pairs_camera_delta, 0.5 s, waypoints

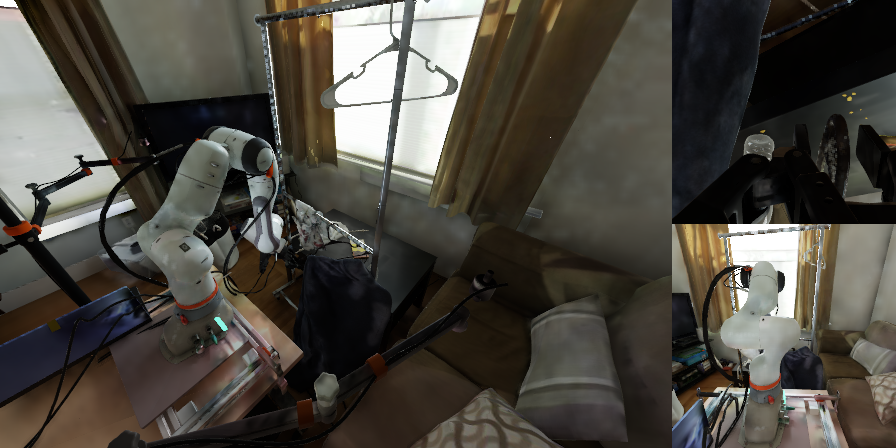R -189 205 1225, 59 58 56, -20 -56 80, 36. Camera 1068, 0 -82 -57

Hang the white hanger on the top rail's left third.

position x=-40 y=-144 z=-112 rotation rx=-3.4 ry=-9.4 rz=+13.2 grip=+1
